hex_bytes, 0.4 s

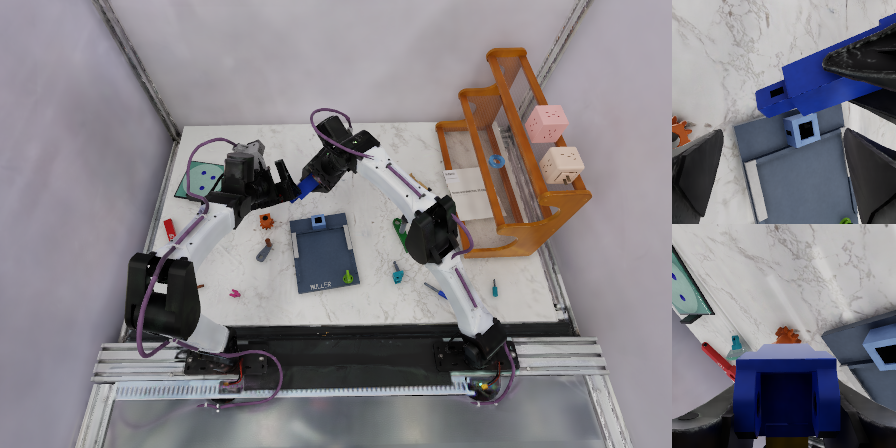R -80 821 607, -42 83 36, 68 55 -48, 38. L -151 809 560, 36 62 70, 89 -46 -4, 86. Camera 953, -1 87 50, 100 1 0

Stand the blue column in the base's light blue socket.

800800800800800800FFF81D7DE84587364653600A
